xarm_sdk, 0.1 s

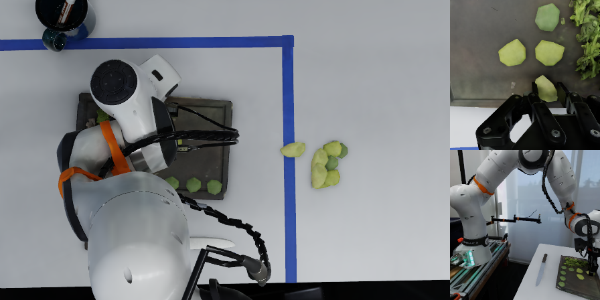R 620 98 26, 0 0 -100, 19 98 0, 35. Camera 450 -32 1117, 7 -1 -100, -15 -99 0
arm.set_servo_cartesian([620.2, 98.3, 25.9, -179.8, -0.1, 168.9])
arm.set_gripper_position(335)

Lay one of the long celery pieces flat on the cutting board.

arm.set_servo_cartesian([620.0, 98.1, 26.2, -179.8, -0.2, 168.9])
arm.set_gripper_position(0)
